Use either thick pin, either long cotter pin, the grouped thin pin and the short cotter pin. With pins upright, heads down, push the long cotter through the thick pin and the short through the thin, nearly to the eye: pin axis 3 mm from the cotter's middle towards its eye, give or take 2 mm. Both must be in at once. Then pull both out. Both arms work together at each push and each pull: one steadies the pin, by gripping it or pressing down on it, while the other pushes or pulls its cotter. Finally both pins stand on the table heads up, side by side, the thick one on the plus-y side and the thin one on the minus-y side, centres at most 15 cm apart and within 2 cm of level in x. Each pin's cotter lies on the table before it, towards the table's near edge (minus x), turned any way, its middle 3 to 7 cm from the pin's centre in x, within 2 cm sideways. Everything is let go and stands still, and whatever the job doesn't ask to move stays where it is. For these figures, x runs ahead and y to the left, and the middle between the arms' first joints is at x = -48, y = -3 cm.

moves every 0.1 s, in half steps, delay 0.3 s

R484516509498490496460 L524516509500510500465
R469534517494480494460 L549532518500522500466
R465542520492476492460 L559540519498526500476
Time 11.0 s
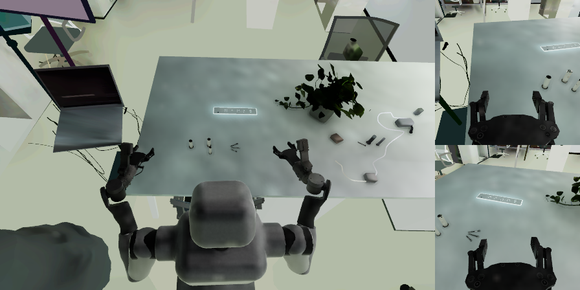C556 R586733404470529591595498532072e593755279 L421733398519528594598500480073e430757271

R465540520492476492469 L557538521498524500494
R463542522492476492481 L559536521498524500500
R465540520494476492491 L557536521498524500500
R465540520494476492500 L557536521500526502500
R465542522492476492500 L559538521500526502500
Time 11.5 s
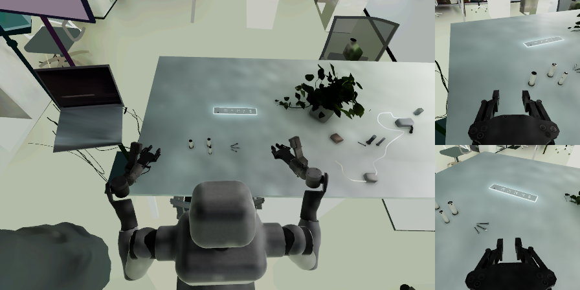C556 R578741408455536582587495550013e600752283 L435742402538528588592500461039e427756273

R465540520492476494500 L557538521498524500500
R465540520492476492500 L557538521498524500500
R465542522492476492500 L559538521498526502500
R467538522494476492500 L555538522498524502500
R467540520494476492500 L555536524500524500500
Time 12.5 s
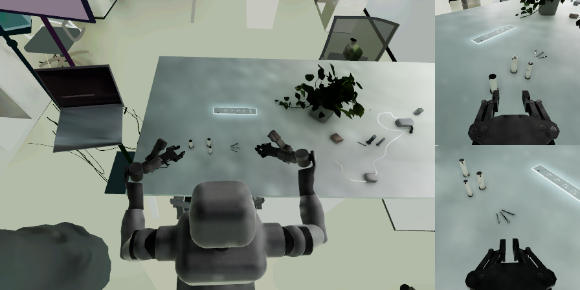C556 R560761418432552551557494582012e608742306 L465760412572530563566500425039e423753291

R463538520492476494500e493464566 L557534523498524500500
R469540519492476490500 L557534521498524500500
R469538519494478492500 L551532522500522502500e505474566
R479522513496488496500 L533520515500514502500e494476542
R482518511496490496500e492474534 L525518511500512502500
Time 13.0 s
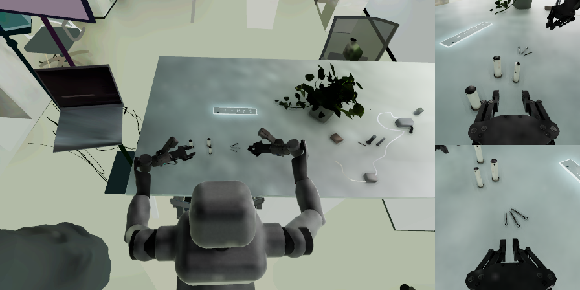C556 R551771422426559532538496592012e606736321 L479770417584530545548500412039e425750305

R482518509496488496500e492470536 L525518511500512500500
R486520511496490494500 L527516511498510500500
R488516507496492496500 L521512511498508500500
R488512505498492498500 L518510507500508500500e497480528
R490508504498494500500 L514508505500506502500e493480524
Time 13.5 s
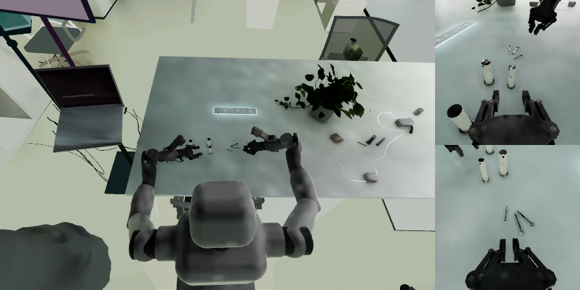C556 R547776425426563523528498596012e602731331 L486774420588531536538500407039e426746316

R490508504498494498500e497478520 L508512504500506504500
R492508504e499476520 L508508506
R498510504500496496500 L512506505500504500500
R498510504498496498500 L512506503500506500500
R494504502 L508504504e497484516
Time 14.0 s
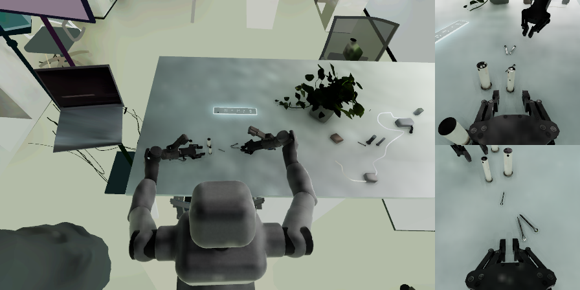C556 R543779426425564517522500598012e598727336 L490777421590531531532500405039e427742322

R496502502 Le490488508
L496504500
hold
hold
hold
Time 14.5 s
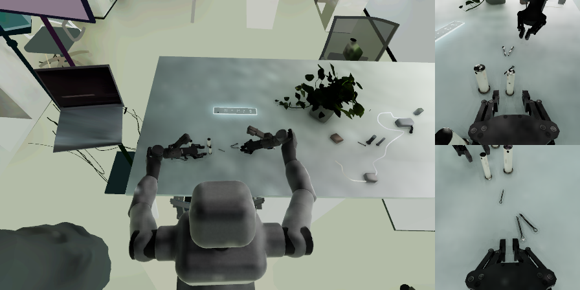C556 R543780427425565516521500598012e597725338 L492778422591531528530500405039e428740325

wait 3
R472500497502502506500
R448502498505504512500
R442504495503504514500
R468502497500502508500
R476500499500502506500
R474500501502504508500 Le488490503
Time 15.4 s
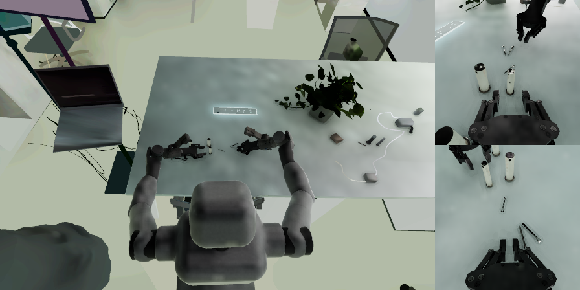C556 R535781427422560518522500597012e596728337 L492778422591531528530500405039e428739325

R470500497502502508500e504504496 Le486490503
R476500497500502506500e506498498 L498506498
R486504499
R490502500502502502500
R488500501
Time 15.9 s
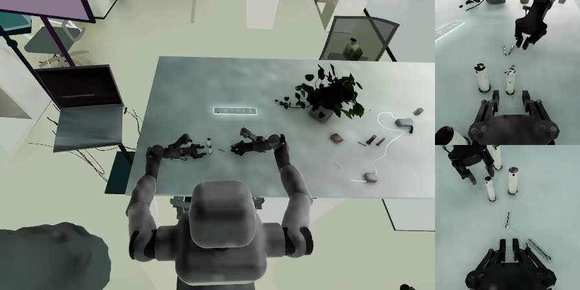C556 R528780426419555520524500597012e595730336 L492778422591532528530500405039e426739325

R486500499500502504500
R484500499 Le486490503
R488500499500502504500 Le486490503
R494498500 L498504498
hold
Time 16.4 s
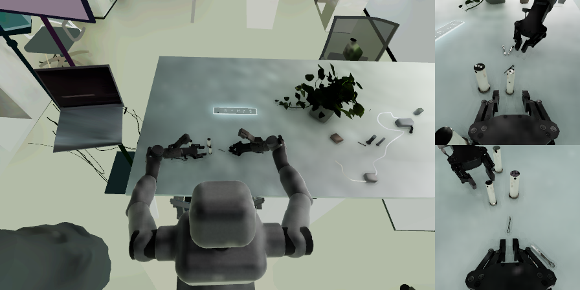C556 R526781426418554521525500597012e595731336 L492777422591531528530500405039e426738325

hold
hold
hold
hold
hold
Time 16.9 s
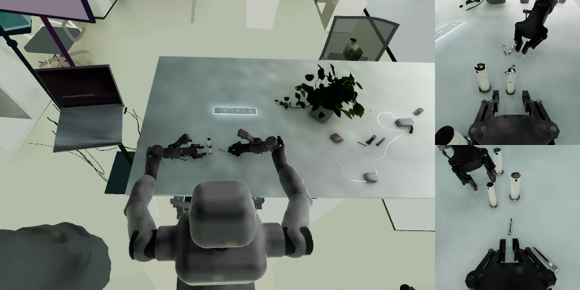C556 R525781426418553522526500597012e594731335 L492778422591531528530500405039e425737326

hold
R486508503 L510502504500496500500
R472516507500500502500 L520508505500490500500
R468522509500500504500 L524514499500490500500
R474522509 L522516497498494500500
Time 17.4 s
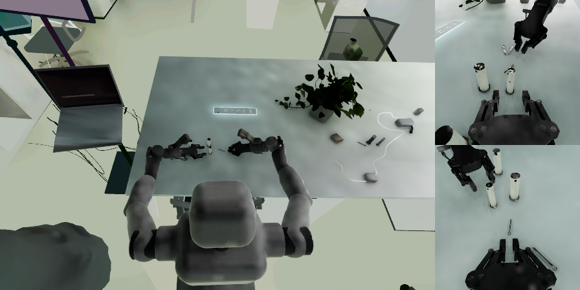C556 R525781426418552522526500597012e594731335 L492778422590531529531500405039e425738325

R484516507 L514510499
R492512502 L514508501500496500500
R498510502 L516512503
R500508502 L514510497
R500508502 L512508499
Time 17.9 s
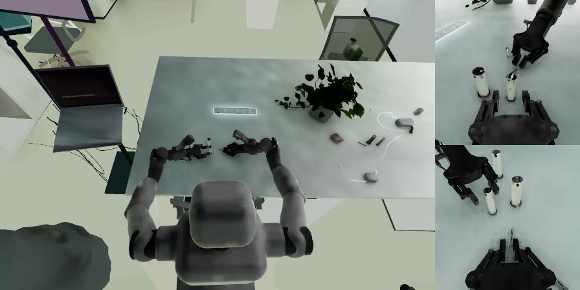C556 R518785428416550522526500597012e588732338 L496779424588531536537501407039e426740323

R500506502 L510510502
R500508500 L510508502498498500500
R502506500 L510506504
R502506500 L512506503
R502506500 L512508503
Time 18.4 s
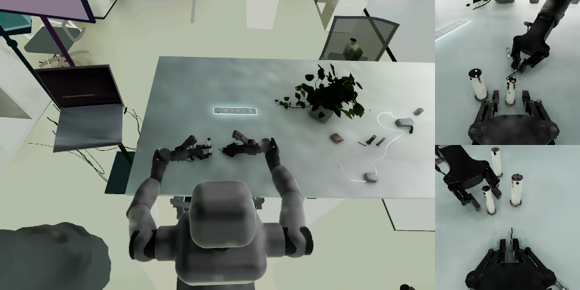C556 R517786428416550522526501597012e587732338 L499781424588531536538500408039e427741323

R502506500 L506504502
R502506500
R502506500
R504506500
R504506500
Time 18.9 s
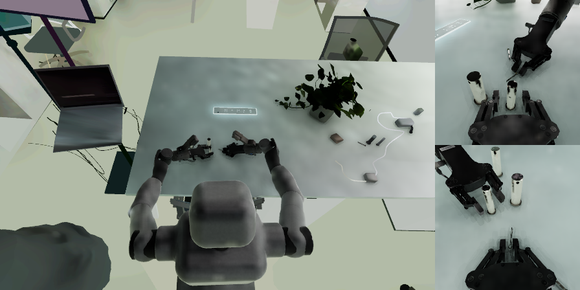C556 R517787428416550522526500597012e586732338 L501781425588531537538500408039e429741324

R504506500
R504506498
R502504498
R502504498
R502504498
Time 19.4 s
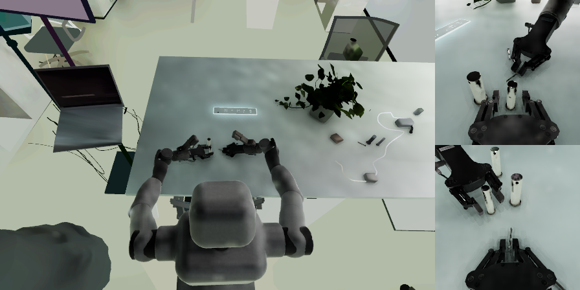C556 R517787429416550522526500597011e586732339 L501781425588531537538500408039e429741324

R502504498500500500494 L500502500500500500461
R502506498500500500494 L500502500500500500461
R502506500 L500502500500500500474
R502504500 L498502500500500500488
R504504500 L498502500500500500488
R502504500 L498502500500500500488
R502504500500500500506
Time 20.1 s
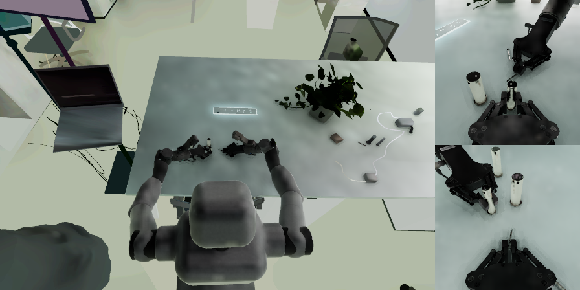C556 R517787428416550522526500597005e586732339 L501781425588531536538500408013e429741324

R502504500
R504504500
R504504500
R502492500 L500494500500498500490
R502480500 L502488500500496500490
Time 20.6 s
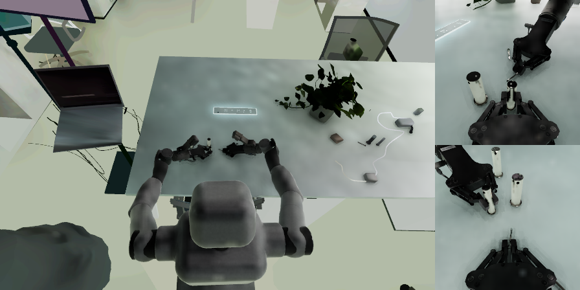C556 R517787428416550522525500597005e587732338 L501781425588531537538500408013e429741324

R501462478500508500500 L504488498500492500490
R496448460502514502500 L506488496502490500490
R492452452502510502500 L506490494502492498490
R488460458502508502500 L506492496502494498490
R490464466504508504500 L504494500502494498490
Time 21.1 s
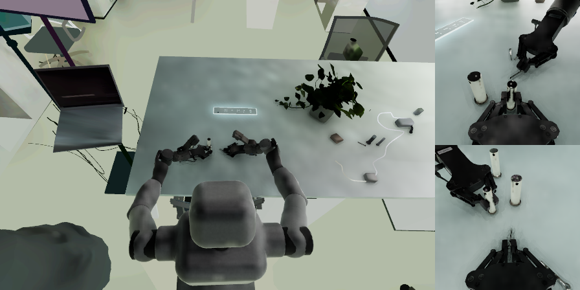C556 R519783425419552527532501595005e592734333 L502781425585532541543500410013e427742321

R493470468502508504500 L504494500
R495476474502506502500 L504496498500496500490
R495478480502504502500 L502494500
R497480486 L504494500
R498484494502502502500 L500494502
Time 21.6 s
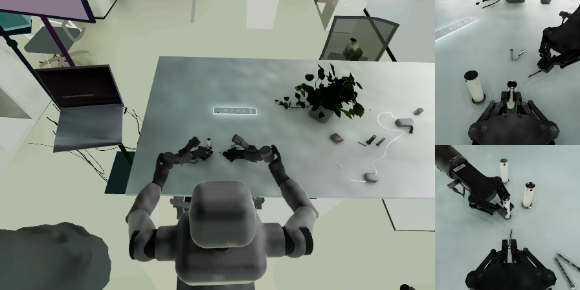C556 R517777416421551533539500592005e602739322 L502781424583532545547500412013e426744318

R496484496502504502500 L500496502502498498490
R492484494 L502498502
R492482492500504502500 L502500500
R492482494 L502502500
R494484494502502502500
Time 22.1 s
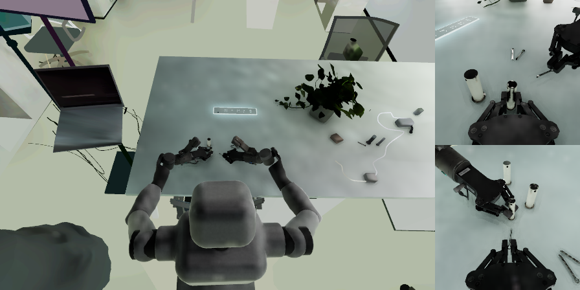C556 R516775413422551535541500591005e604740318 L502781424583532546548500412013e426745317

R496486498
R498490500
R498490504
R500490504
R498490502
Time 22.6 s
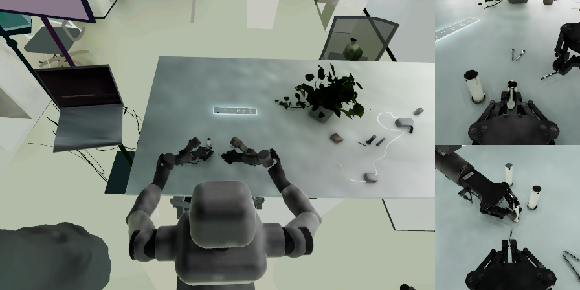C556 R515774412423551537543500590005e604741317 L503781424583531546548500412013e427745317

R498492502
R500494502
R500496502
hold
hold
hold
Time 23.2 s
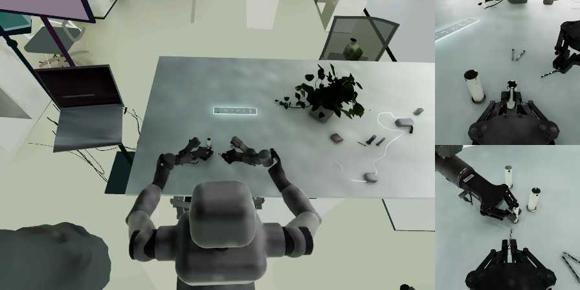C556 R515773412422551537543500590005e603741317 L503781424583531546548500413013e427745317

R488498509500504502500
R479498515500506502500
R473498515500506500500
R482500509
R486502507
R486504509
R486504509
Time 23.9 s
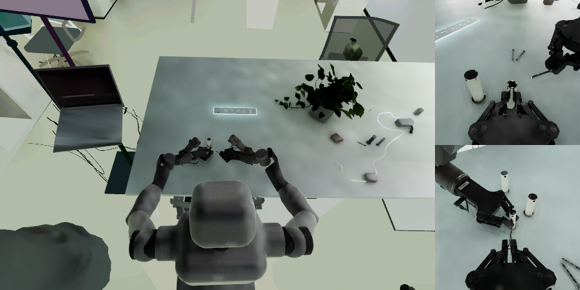C556 R512772415423550540546500589005e601742318 L503781424583531546548500413013e427745317

R486502507
R492502504
R492502504
R490504506
R490504504
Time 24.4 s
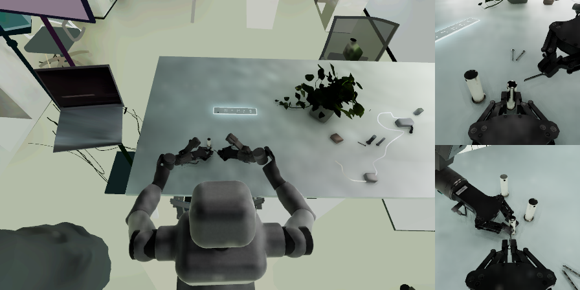C556 R509772417423550540546500589005e599742320 L503781424583531546548500413013e427745317

R494504502
R498504500
R498502500
hold
R498504498
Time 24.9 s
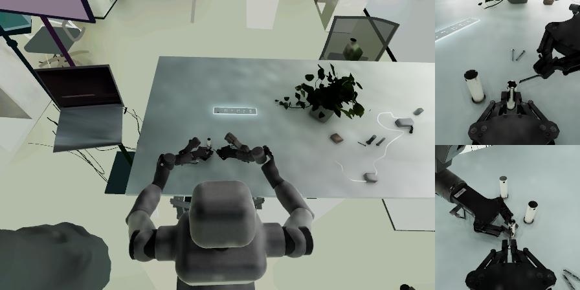C556 R508772418423550540547500589005e598742322 L503781424583531546548500413013e427745317

R498504498
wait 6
R498500502
R498500502502498500500
hold
R498498500
R496498502
R496498502
hold
hold
R498500502
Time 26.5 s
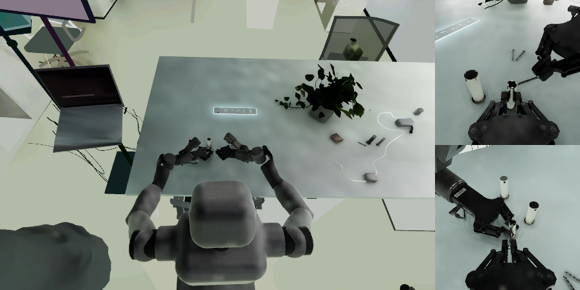C556 R507773418423550540546499589005e597742322 L503781424583531546548500413013e427745317

hold
R496500502
R494500502
R492500504
R494500506498502500500
R492500508
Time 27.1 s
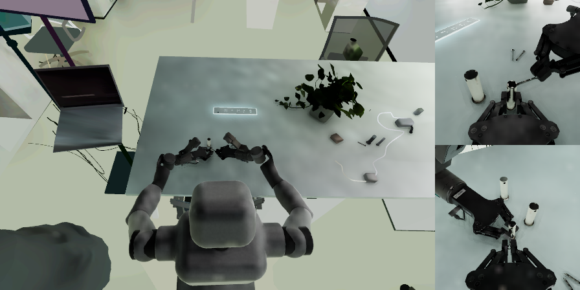C556 R507773418423550540546499589005e596742322 L503781424583531546548500413013e427745317

R490500508
R492500508
R492500508
R490500510
R490500508
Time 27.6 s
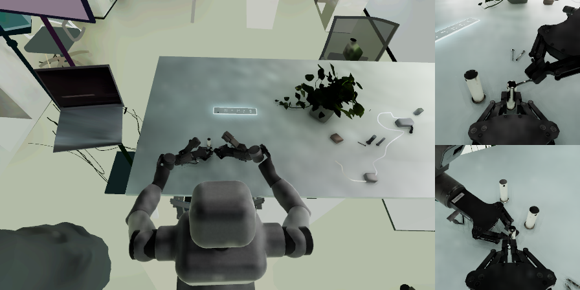C556 R504773420423550540546500589005e594742324 L503781424583531546548500413013e427745317

R490500508
R490502508
R492502508
R494502506
R500500500
